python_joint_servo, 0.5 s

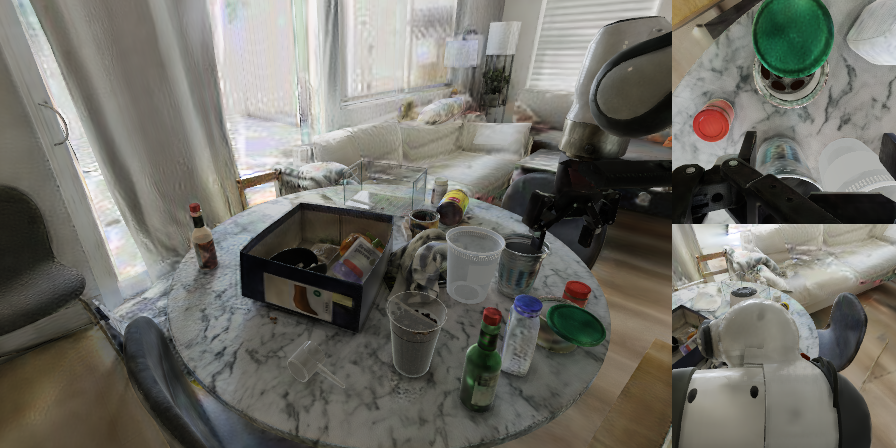R joints -6 -33 -20 -165 -11 133 16, 301 -118 179, 0 5 -100, 52 85 4, 88. Camera 120 511 510, 71 -54 -46, -62 -78 -3
arm.servo_j([-0.097, -0.577, -0.343, -2.888, -0.194, 2.326, 0.282])
arm.gripper.move(0.088)

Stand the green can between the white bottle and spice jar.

arm.servo_j([-0.125, -0.590, -0.312, -2.861, -0.219, 2.275, 0.321])
